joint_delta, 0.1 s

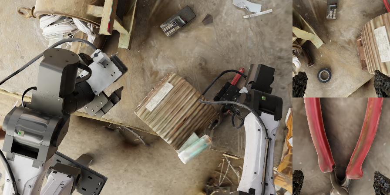R joints 12 128 103 -63 1 20, 428 -124 40, 3 -1 -100, -16 -99 0, 82. L joints 12 76 88 -70 19 28, 311 218 295, 55 -22 -80, -37 -93 0, 79. Camera 285 122 967, 4 0 -100, 47 -88 2

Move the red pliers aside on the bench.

R499499498507502500501 L500500500500500500501
